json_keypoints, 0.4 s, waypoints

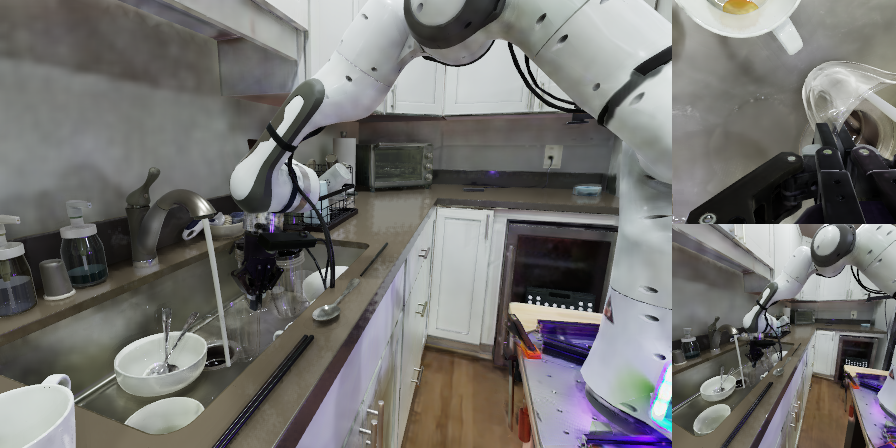R 668 -72 -75, 6 15 -99, 34 93 17, 6. Camera 239 534 278, 35 -91 -23, -93 -36 0
{"arm": {"points": [660.0, -90.2, 43.5, 663.2, -83.6, -77.0, 671.9, -59.7, -72.7]}}

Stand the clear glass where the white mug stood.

{"arm": {"points": [663.8, -91.0, 34.7, 668.5, -84.2, -85.4, 675.1, -65.5, -82.4]}}
